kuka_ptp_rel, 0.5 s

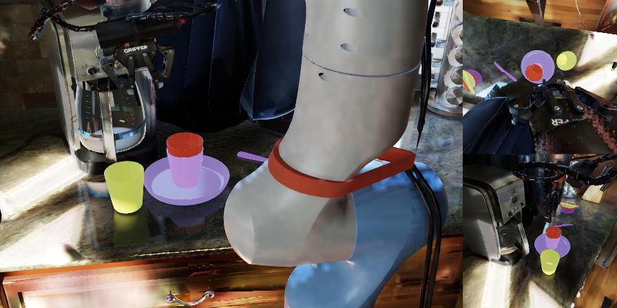R joints 6 -3 24 -120 -8 115 23, 474 236 220, 5 -14 -99, -16 98 -14, 34. Camera -485 170 639, 86 -9 -50, -10 -100 0

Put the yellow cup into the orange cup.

PTP_REL {A1 3.99, A2 2.75, A3 4.41, A4 -1.20, A5 -1.09, A6 2.46, A7 9.11}
GRIP(34.1)
